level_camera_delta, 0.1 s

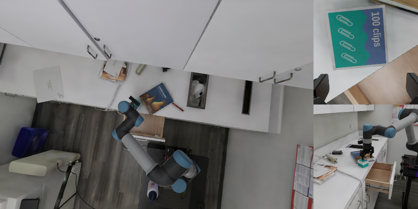R -201 1262 87, 5 100 2, 75 -2 -66, 85. Camera 1349, 0 100 10, 100 0 0

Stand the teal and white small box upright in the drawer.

R514499532498492504501
